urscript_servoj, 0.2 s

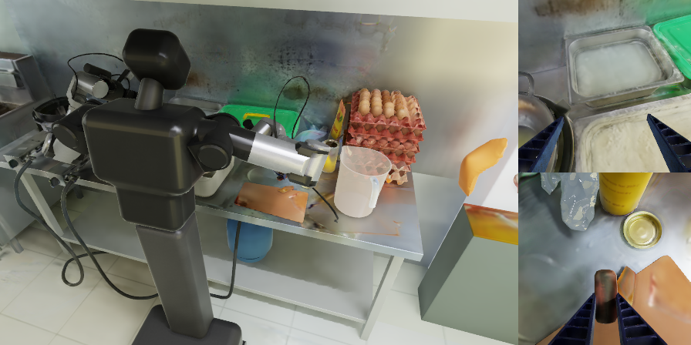R joints -19 -74 27 -136 -38 89 1, 324 -352 64, 41 -28 -87, -56 -83 0, 25. L joints -15 48 30 -132 58 87 83, 447 319 276, 81 -21 -54, -27 -96 -3, 103. Camera -718 -509 886, 77 19 -61, 24 -97 0
servoj([-0.3245, -1.2915, 0.4676, -2.3818, -0.6694, 1.5529, 0.0244]) # right
rq_move(195) # right
servoj([-0.2667, 0.8368, 0.5189, -2.3027, 1.0186, 1.5109, 1.4491]) # left
rq_move(0) # left

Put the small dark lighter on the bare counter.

servoj([-0.4341, -1.2050, 0.5295, -2.3367, -0.6523, 1.6161, -0.0011]) # right
rq_move(225) # right
